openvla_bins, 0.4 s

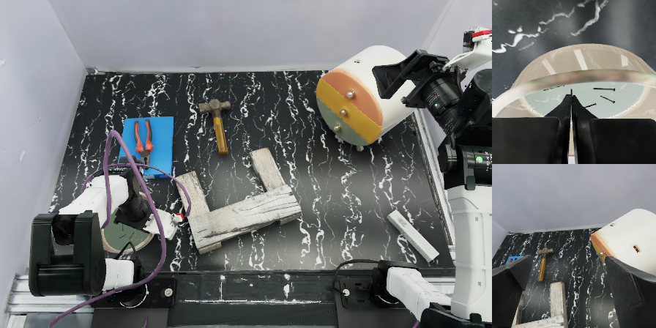R 294 -178 687, -24 -81 53, 92 -1 40, 91. L -304 157 983, 3 54 84, -36 79 -49, 0. Camera 944, 0 -50 -86

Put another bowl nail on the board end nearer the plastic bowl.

128 128 128 128 128 128 253 128 106 96 134 128 128 0
